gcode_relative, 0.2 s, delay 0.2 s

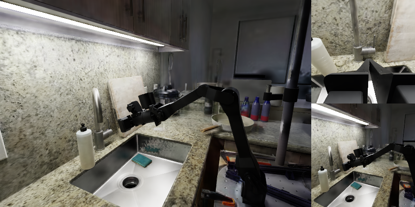R 566 -54 179, 93 -12 -35, -13 -99 0, 0. Camera 110 544 457, 42 -88 -24, -90 -43 -1

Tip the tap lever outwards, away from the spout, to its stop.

G91 G1 X25.3 Y-5.0 Z-8.1 A-0.4 B-2.1 C-0.6 S0.0
